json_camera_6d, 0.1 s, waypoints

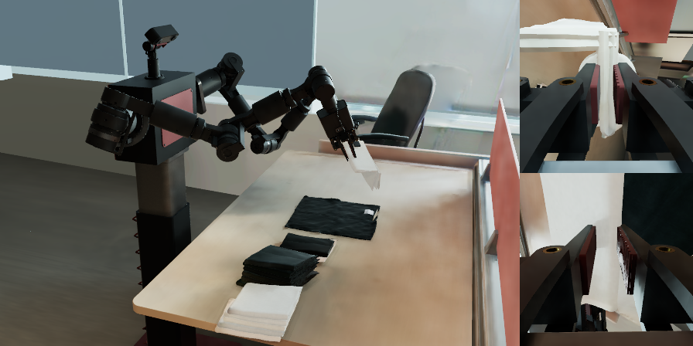R 307 -63 1863, 38 64 67, -91 41 12, 18. L 338 -96 1927, 20 65 -73, 8 -76 -65, 9. Camera 868, 0 -94 -34
{"right": {"position": [0.307, -0.063, 1.863], "rotation": [0.197, 0.656, -0.729, -0.906, 0.406, 0.121], "gripper": 0.018}, "left": {"position": [0.338, -0.096, 1.927], "rotation": [0.976, -0.074, 0.204, 0.079, -0.756, -0.650], "gripper": 0.009}}

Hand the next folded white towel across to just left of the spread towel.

{"right": {"position": [0.304, -0.068, 1.858], "rotation": [0.198, 0.654, -0.730, -0.904, 0.409, 0.122], "gripper": 0.044}, "left": {"position": [0.338, -0.097, 1.927], "rotation": [0.977, -0.075, 0.199, 0.074, -0.755, -0.652], "gripper": 0.000}}
